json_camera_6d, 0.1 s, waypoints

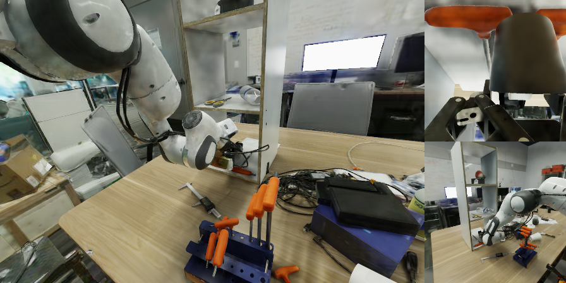R 93 47 789, 45 34 83, -84 -15 52, 60. Camera 479, -8 -90 -42
{"arm": {"position": [0.093, 0.047, 0.789], "rotation": [-0.300, 0.929, -0.218, -0.841, -0.150, 0.519], "gripper": 0.060}}

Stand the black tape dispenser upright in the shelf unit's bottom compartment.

{"arm": {"position": [0.105, 0.053, 0.814], "rotation": [-0.327, 0.915, -0.237, -0.837, -0.164, 0.522], "gripper": 0.021}}
